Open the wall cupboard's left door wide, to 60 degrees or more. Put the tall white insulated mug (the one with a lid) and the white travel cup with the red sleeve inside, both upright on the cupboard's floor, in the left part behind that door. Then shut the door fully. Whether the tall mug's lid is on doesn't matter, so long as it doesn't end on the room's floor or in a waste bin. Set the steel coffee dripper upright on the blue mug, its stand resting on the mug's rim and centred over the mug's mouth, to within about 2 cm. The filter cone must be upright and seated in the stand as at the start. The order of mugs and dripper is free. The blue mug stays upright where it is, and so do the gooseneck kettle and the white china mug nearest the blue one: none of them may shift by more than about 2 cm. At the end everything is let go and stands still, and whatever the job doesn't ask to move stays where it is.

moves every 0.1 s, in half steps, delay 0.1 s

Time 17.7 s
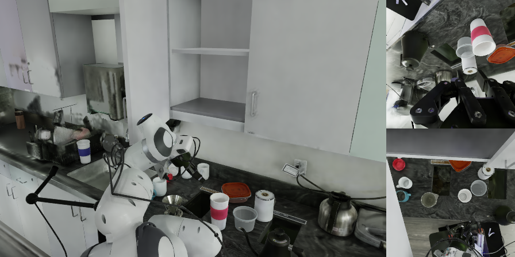C518 R510637506558579521469497595031e461611375

R546580556494518494500
R542584557495518491500
R536586558496518489500
R532588555495518487500
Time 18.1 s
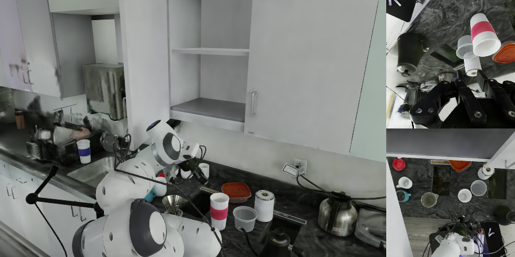C518 R517647514560578516478497597031e456602385

R526590554495516484500
R524592553497516483500
R515570538496510486500
R510568533496508486500
